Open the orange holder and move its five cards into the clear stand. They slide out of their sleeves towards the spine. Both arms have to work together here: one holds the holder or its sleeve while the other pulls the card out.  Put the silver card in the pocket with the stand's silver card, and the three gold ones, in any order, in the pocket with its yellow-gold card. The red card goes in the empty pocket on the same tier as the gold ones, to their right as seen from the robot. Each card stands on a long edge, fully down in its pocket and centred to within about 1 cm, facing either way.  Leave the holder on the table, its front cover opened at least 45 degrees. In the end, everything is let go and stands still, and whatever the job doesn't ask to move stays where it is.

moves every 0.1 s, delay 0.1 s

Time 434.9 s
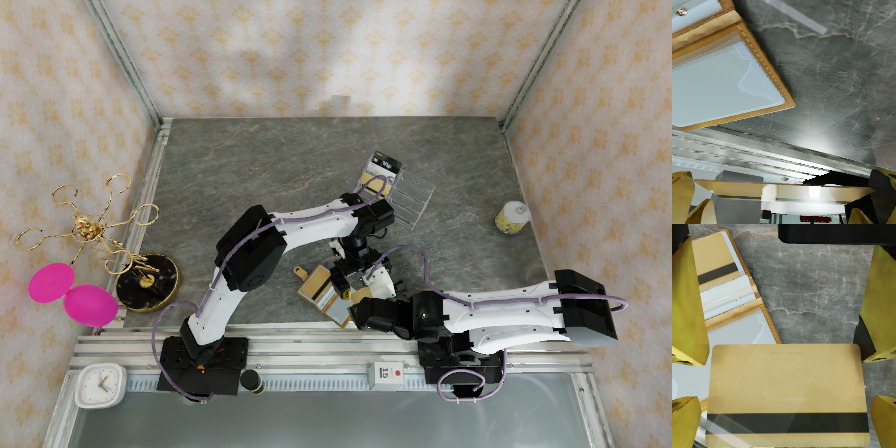C560 R528729325470579554587499550085 L525732329522587455586504550084

R500500500500500500506
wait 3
R502500499 L497499503
R503500497 L494496507
R505500495 L491492513
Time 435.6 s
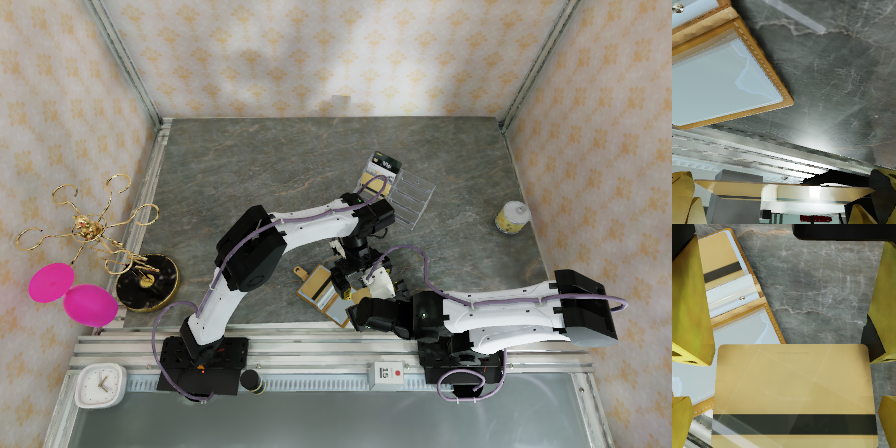C560 R527729325469579553587500550092 L526731329522586455586504550084

R506500493 L488488518
R507501494 L489486525501500500490
R507502495 L491487530504500500490
R508504495499501497500 L494487534509502500490
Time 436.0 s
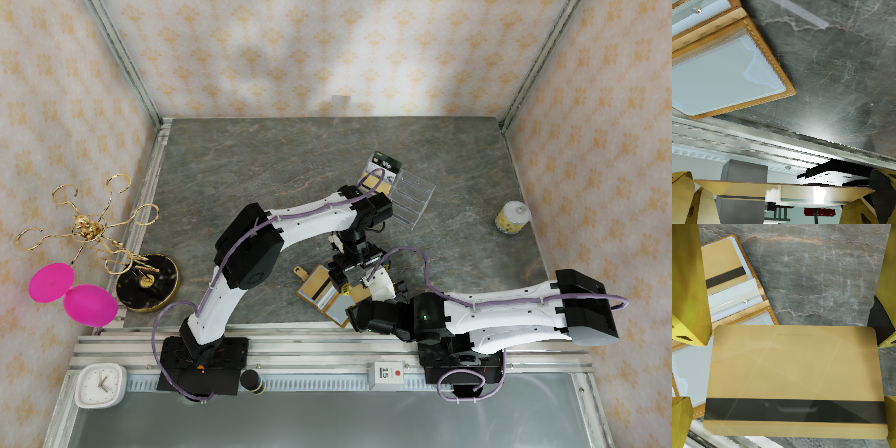C560 R527728325468577555587500549093 L524727331522585453588504548084

R507505494498500497500 L494487536513504500490
R506505493498499497500 L495486540518507501490
R505506492497499498500 L495486543522509501490
R506504496 L491490541525511503490
